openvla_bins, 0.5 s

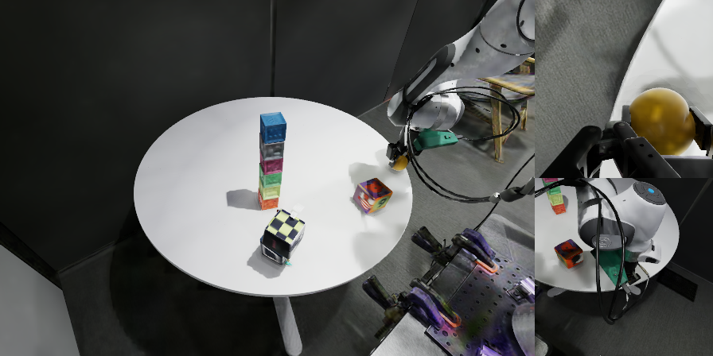R 480 -53 993, -1 70 71, -97 16 -18, 56. Camera 687, 1 -71 -71

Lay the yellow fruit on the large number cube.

115 115 94 128 128 128 44
